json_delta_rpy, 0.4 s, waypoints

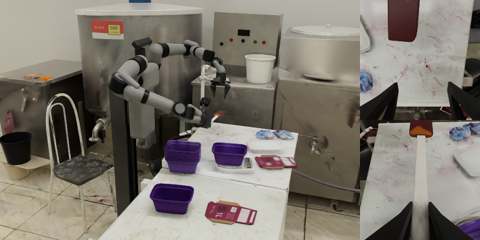R 453 -134 194, 11 84 -53, 99 -12 2, 19. L 447 138 260, 1 -17 -98, -100 1 -1, 59. Base. Camera 900 -1769 830, -32 88 -34, 94 34 0

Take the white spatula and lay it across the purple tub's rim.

{"right": {"position": {"x": -25.4, "y": -102.3, "z": -1.3}, "rotation": {"roll": 0.2, "pitch": 0.3, "yaw": -15.2}, "grip": 0.00}, "left": {"position": {"x": -15.8, "y": 64.6, "z": -2.4}, "rotation": {"roll": 0.5, "pitch": 0.7, "yaw": 1.0}, "grip": 0.67}}
